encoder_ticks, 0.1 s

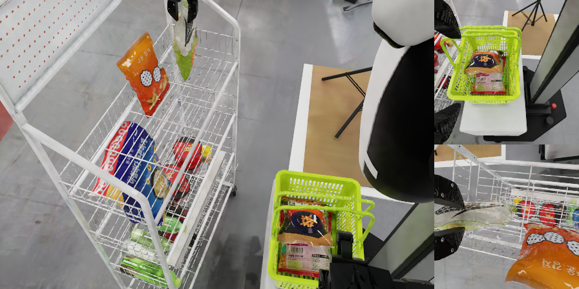R joints -61 -54 49 -72 31 11 90, 541 -498 220, 10 -14 -98, 99 -3 10, 30. L joints -41 104 -81 -144 -51 -36 -23, 87 188 129, -15 -52 -84, 3 85 -53, 96. Camera 302 509 923, 8 -60 -79, -99 -13 0
1355,1428,2602,1231,2404,2172,3076,30,1577,3231,1126,408,1468,1639,1792,96

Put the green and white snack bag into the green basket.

1334,1418,2631,1226,2382,2180,3073,25,1577,3231,1126,408,1468,1639,1792,96
